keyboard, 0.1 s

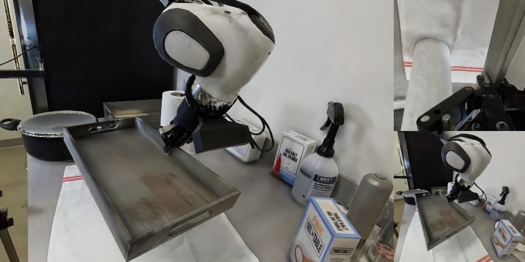R -40 264 501, -38 84 38, -79 -9 -61, 9. Camera 448, 4 39 92, 100 -9 0

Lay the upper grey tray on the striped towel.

> d1 f11 s3 x8
